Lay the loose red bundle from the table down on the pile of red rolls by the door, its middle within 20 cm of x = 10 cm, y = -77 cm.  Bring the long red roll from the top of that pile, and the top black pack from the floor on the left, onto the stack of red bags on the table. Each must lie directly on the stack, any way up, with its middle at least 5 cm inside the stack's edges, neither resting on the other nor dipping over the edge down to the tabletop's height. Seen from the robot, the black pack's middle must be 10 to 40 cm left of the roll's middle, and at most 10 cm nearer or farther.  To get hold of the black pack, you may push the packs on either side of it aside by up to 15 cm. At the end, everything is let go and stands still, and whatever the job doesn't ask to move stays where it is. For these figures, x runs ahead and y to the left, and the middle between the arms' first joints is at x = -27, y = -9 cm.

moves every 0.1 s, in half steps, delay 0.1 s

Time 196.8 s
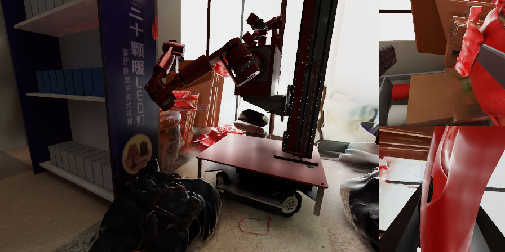C513 R595459633492526596500403526018e640400595 L483468551512513598499599487094e469505427

R488524507492506498490e470504513
R482538513488510495490e456506519
R476550519485514497490e443510525
R474562522482518497490e431516529
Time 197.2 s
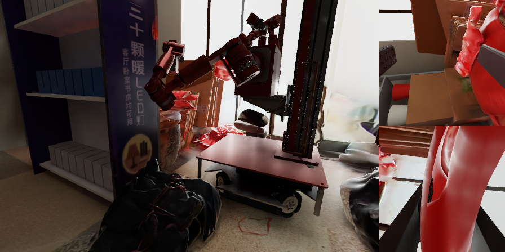C513 R591467635500535594501406535018e631401598 L483468551512513598499599487094e469505427

R474572527483522494490e420524533
R473582530483526494490e410532537
R476592535485528495490e406542537
R480600537489530493490e402554539
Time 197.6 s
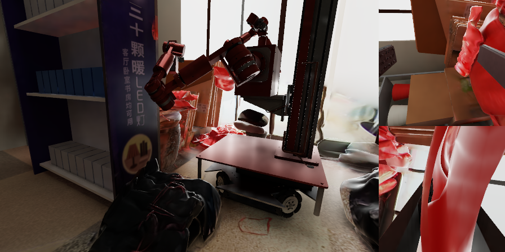C513 R586482641516545588505411545018e616407605 L483468551512513598499599487094e469505427

R485608541490530492490e400566538
R490616546495530491490e404578538
R496620549501528490490e404590534
R503622549504526491490e411600530
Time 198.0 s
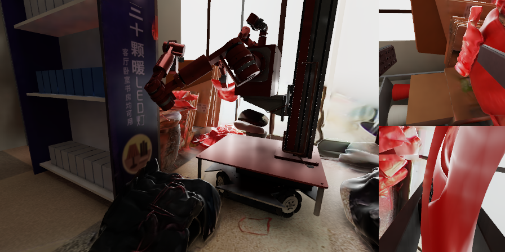C513 R583509652540547578511412547018e593425613 L483468551512513598499599487094e469505427

R509624550508524490490e419610524
R516624551513520490490e426620520
R522622550514516492490e436624514
R524618549517510493490e449624507
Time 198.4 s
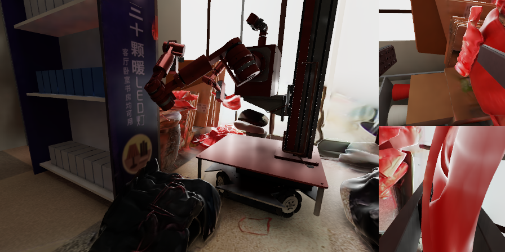C513 R586532662554540574513409539018e578446618 L483468551512513598499599487094e469505427

R525614546518506492490e458628499
R525610539517500493490e468628493
R523604535516496495490e479620489
R520598530513494495490e489616486
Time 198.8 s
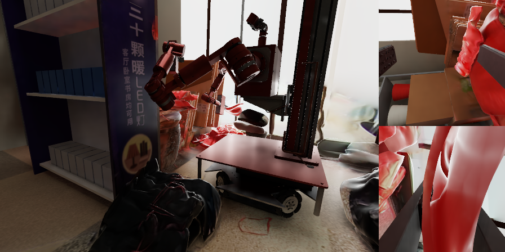C513 R591559673557526578510404524018e570475617 L483468551512513598499599487094e469505427

R517592525511490496490e496608481
R514586515511488498490e501598478
R511578510507488500490e507588477
R509570504505490501490e511574479
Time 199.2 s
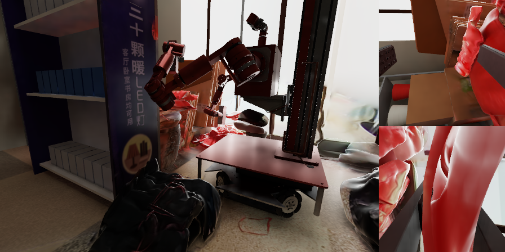C513 R594578676551519584507402518018e569496613 L483468551512513598499599487094e469505427

R507558500504490500490e511564479
R504546500503492501490e510548482
R502534499501494502490e507534489
R502518499e506518494
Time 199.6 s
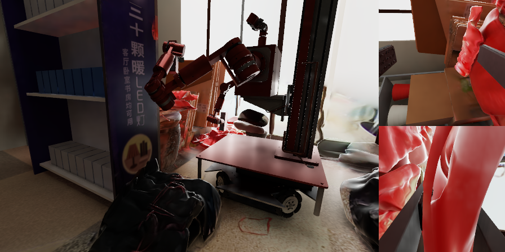C513 R595587677547518587507402516018e571507609 L483468551512513598499599487094e469505427

R502506499e502508496
hold
hold
hold
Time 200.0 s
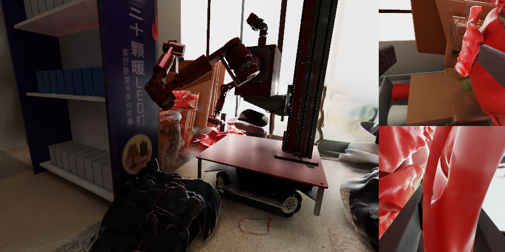C513 R595589676546518587507402516018e572510608 L483468551512513598499599487094e469505427

hold
R498512501502498499490
R498524501
R500528500503500498490
R500522500
R502520499497500499540
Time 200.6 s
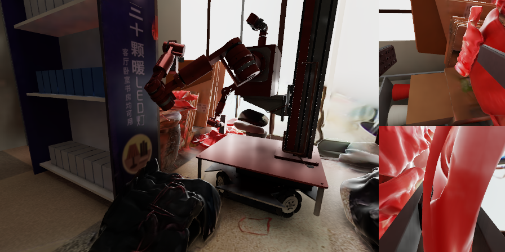C513 R594592677545514588506401512018e574515608 L483468551512513598499599487094e469505427

R502524499494500501540
R500526500493500504540e510506517
R500524500493500504540e509504520
R503524501492500502527
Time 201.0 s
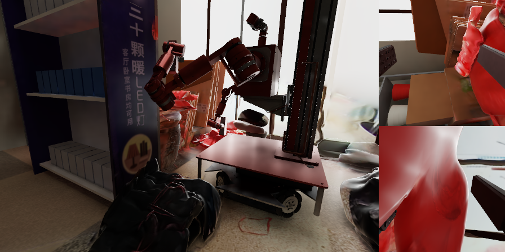C513 R594598677545519587508402517075e576517609 L483468551512513598499599487094e469505427

R500524500492500502510
R500524500493500504500
R500524500495500503500
R500524500495500503500
